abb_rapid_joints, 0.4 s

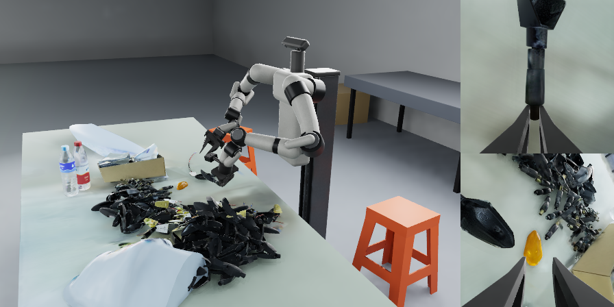R joints -12 67 -52 -146 6 43 12, 392 -83 155, 73 35 -59, 68 -46 57, 24. L joints -13 50 -35 -131 3 66 -53, 361 90 71, -3 -43 -90, -90 -38 21, 8. Camera 903 1706 830, -32 -88 -34, -94 34 0
T_ROB_R: MoveAbsJ [-12.4,67.5,-51.7,-146.1,5.9,42.8,12.2], vmax, fine, tool0;
T_ROB_R: g_MoveTo 24.0;
T_ROB_L: MoveAbsJ [-13.2,49.8,-35.4,-130.7,2.9,66.1,-53.2], vmax, fine, tool0;
T_ROB_L: g_MoveTo 8.0;

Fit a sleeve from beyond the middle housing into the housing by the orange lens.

T_ROB_R: MoveAbsJ [-13.1,53.4,-45.9,-137.0,14.9,50.7,10.0], vmax, fine, tool0;
T_ROB_R: g_MoveTo 25.1;
T_ROB_L: MoveAbsJ [-2.6,48.8,-25.8,-136.4,9.8,73.3,-47.3], vmax, fine, tool0;
T_ROB_L: g_MoveTo 0.0;
